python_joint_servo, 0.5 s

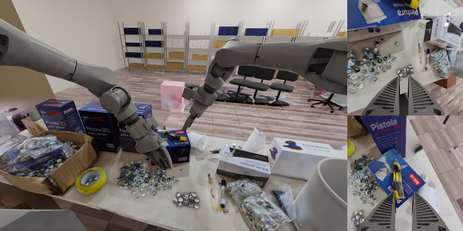R joints 12 -33 -95 -82 74 -66 22, 369 -49 215, 20 31 -93, 84 -55 0, 44. L joints -33 40 143 -99 -153 45 5, 169 48 155, -11 -49 -86, -21 -84 51, 22. Base. Camera -229 25 635, 86 -1 -51, 0 -100 1
right.servo_j([0.201, -0.584, -1.658, -1.427, 1.300, -1.147, 0.387])
right.gripper.move(0.044)
left.servo_j([-0.578, 0.698, 2.489, -1.732, -2.677, 0.782, 0.081])
left.gripper.move(0.022)
base.move(0.000, 0.000, 0.000)

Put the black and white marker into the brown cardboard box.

right.servo_j([0.249, -0.765, -1.709, -1.573, 1.434, -1.155, 0.263])
right.gripper.move(0.045)
left.servo_j([-0.593, 0.617, 2.459, -1.921, -2.777, 0.532, 0.263])
left.gripper.move(0.026)
